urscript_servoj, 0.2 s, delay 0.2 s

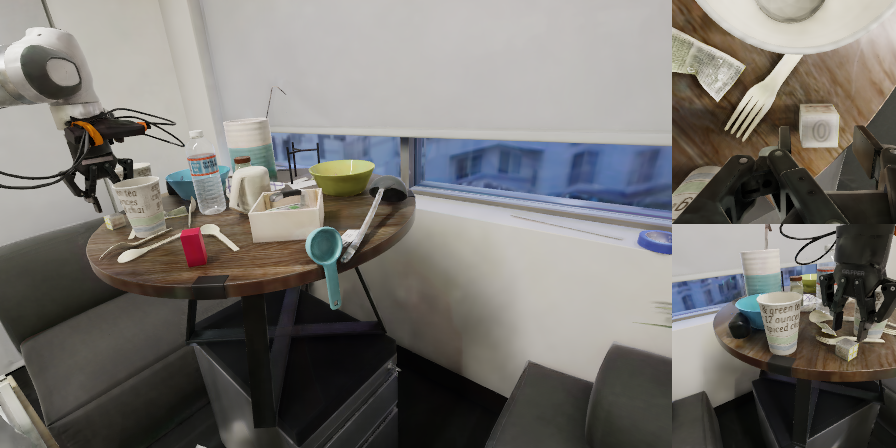R joints 38 -17 -3 -141 -2 123 -53, 359 252 56, 1 -1 -100, -100 0 -1, 50. Camera 82 -606 271, 73 57 -38, 59 -81 -7
servoj([0.6662, -0.3031, -0.0453, -2.4543, -0.0366, 2.1453, -0.9200])
rq_move(110)

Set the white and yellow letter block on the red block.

servoj([0.6801, -0.3026, -0.0622, -2.4626, -0.0241, 2.1587, -0.9289])
